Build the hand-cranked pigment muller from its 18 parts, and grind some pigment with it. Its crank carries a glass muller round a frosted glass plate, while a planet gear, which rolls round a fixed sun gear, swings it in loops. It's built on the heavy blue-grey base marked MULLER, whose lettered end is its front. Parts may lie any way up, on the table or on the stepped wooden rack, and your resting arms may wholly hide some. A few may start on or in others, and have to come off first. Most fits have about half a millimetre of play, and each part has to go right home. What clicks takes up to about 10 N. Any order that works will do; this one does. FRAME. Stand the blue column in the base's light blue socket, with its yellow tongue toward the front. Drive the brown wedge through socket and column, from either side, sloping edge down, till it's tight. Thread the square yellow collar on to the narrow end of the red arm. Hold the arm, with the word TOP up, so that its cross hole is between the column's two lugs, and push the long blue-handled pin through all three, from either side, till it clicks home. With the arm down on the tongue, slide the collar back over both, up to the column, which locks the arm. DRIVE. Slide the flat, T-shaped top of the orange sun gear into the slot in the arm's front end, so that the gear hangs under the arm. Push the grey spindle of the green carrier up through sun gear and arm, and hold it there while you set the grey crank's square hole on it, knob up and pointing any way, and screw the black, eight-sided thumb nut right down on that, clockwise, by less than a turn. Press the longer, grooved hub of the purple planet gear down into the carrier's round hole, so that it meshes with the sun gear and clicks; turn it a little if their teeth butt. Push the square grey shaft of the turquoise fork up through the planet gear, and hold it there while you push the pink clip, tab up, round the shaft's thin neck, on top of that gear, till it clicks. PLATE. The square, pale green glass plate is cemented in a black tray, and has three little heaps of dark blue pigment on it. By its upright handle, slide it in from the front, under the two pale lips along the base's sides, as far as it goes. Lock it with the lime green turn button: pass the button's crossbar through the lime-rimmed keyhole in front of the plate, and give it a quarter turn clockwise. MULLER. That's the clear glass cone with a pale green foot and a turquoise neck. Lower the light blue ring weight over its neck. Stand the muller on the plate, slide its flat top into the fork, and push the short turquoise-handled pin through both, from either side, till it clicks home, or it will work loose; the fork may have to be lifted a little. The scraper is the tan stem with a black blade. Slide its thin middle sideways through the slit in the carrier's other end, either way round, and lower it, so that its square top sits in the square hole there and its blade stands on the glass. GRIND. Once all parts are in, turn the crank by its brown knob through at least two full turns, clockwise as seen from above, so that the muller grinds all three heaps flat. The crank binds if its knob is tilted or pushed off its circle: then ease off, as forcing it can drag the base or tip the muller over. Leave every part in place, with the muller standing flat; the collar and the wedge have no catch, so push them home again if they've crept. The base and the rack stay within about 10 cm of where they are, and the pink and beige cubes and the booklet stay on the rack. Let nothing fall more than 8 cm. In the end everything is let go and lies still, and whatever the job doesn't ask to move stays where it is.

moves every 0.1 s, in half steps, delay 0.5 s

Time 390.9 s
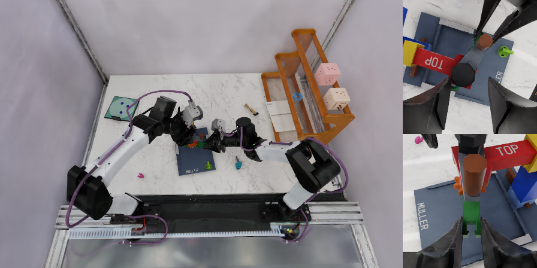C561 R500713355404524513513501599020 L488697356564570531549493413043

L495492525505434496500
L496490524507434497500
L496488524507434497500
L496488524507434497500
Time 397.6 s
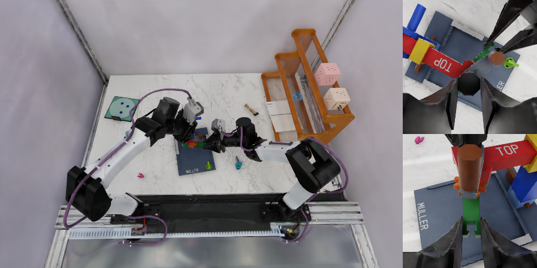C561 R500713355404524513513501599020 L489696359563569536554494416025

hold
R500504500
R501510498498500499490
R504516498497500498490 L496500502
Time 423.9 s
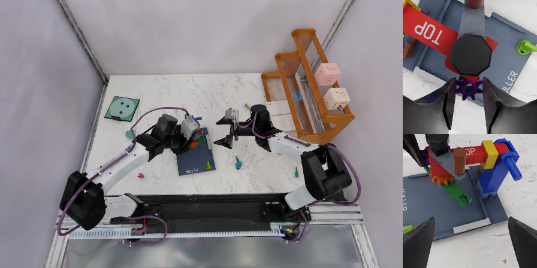C561 R512704364404524516513488598085 L483713354556572542559500419030

L501496503
L501496503
L501496503
L501496503
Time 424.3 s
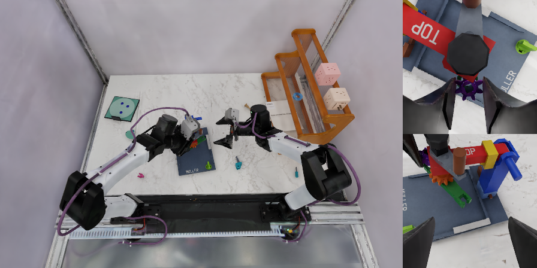C561 R512704364404524516513488598085 L484712354557571541559500419030

L501496503
L502496501
L502496501
L501496503
L501496503
L501496503
L502496501
L502498504
L500500507
L500502507
L501502506
L501504506
L501506506
L501508506
L501510506
L501512506
L501512503
L499514502
L499514502
L499514502
L497516501
L497514498
L495512497
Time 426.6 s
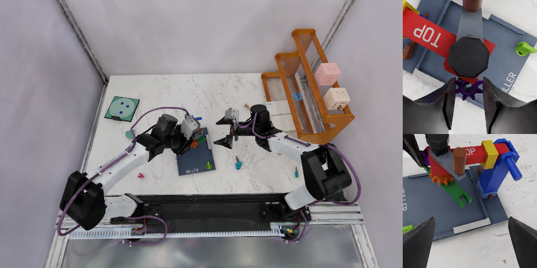C561 R512704364404524516513488598085 L484712354557571542559500419030

L498510496
L498506496
L498504499
hold
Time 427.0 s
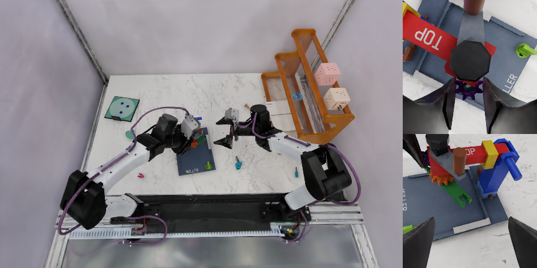C561 R512704364404524516513488598085 L484713355557570542559500419030

hold
hold
L495512494498498503490
L489522485493498507490
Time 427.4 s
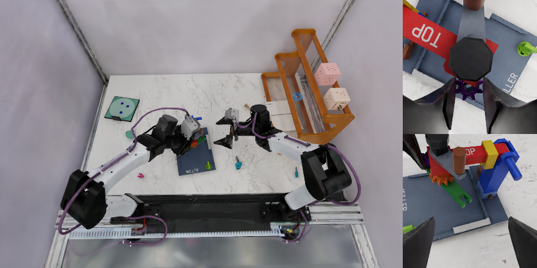C561 R512704364404524516513488598085 L484714354557571541559500419030

L483534479489498509490
L478542475485498511490
L473550469483498515490
L472550466481498516490
L469550464479498517490
L469550464479498517490
L467554460477496518490
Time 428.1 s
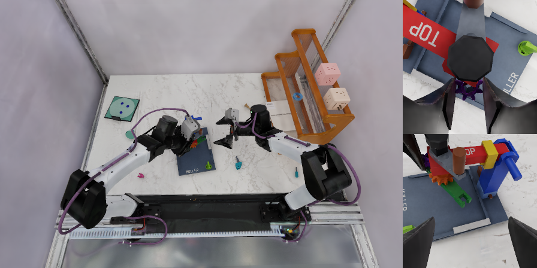C561 R512704364404524516513488598085 L483715354557571541559500419030

L464560458476496520490
L460564455472496522490
L458568452471496524490
L457572450470496526490
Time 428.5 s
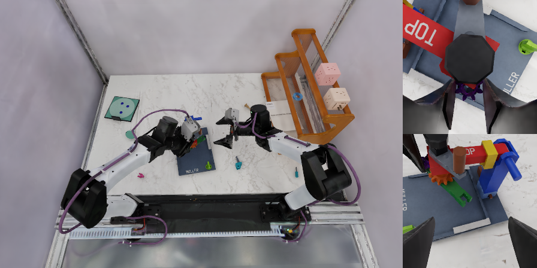C561 R512704364404524516513488598085 L484716354557571541558500419030

L457570450470496526490
L457570450470496526490
L455570449470496526490
L455570449470496526490
